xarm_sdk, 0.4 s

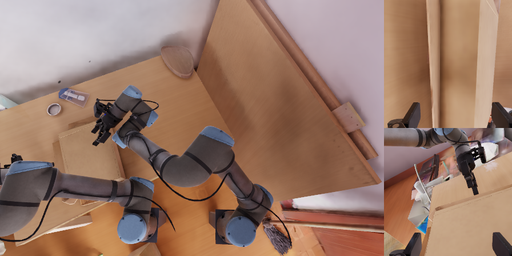R 383 457 998, -59 68 -44, 80 40 -45, 88. L 269 716 823, 34 -82 -47, 18 -43 88, 88. Camera 101 -6 1986, 34 -1 -94, 3 -100 1
right.set_servo_cartesian([383.1, 457.1, 997.5, -134.0, -51.1, 77.6])
right.set_gripper_position(850)
left.set_servo_cartesian([269.5, 716.0, 823.3, 117.8, 0.3, 22.7])
left.set_gripper_position(850)

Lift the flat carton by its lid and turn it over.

right.set_servo_cartesian([383.1, 457.1, 997.6, -134.1, -51.1, 77.7])
left.set_servo_cartesian([278.8, 693.9, 815.2, 118.1, 0.1, 22.7])
